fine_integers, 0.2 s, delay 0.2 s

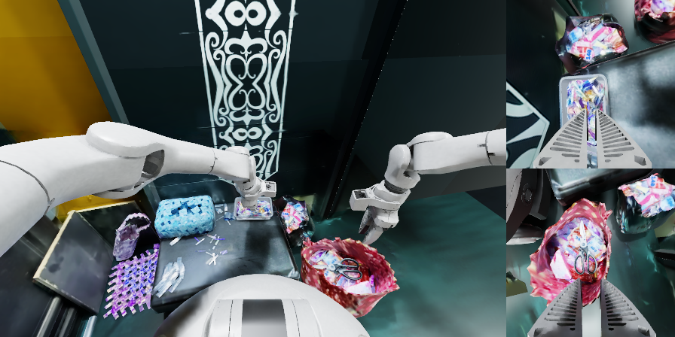R 456 -371 340, 0 0 -100, 99 -13 0, 33. L 634 10 290, 36 -13 -92, -93 2 -37, 13. Base. Camera 44 24 971, 78 0 -62, 0 -100 0
45617,-37097,34050,23613,20661,-2,3304,63420,998,29028,-20250,21076,-5224,1350,0,0,0

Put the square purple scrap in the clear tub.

45631,-37069,34046,23629,20656,21,3565,57727,7891,29970,-21859,21548,-2011,1375,-2,-9,2
